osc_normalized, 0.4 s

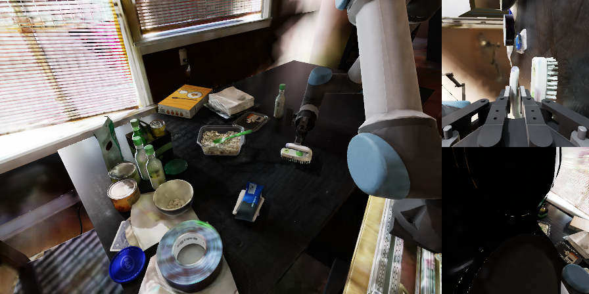R 364 -166 75, -17 97 -17, 2 -17 -99, 11. Camera 191 499 542, 50 -63 -60, -80 -60 -4

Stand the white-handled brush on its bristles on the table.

[0.006, -0.016, -0.012, -0.004, -0.005, -0.002, 0.20]
